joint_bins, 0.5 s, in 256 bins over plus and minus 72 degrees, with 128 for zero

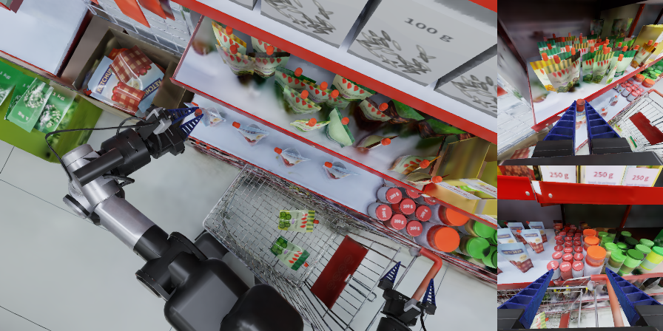R joints 4 -37 -30 -138 -59 57 -96, 437 -313 248, 93 26 -27, 28 -96 3, 103. L joints 13 80 93 -114 104 90 79, 313 416 531, 92 -17 -34, -18 -98 1, 18. Camera 259 197 1534, 5 5 -100, 70 -71 0

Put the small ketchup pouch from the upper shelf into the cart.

128 128 128 128 128 128 128 255 132 100 106 101 141 116 147 0
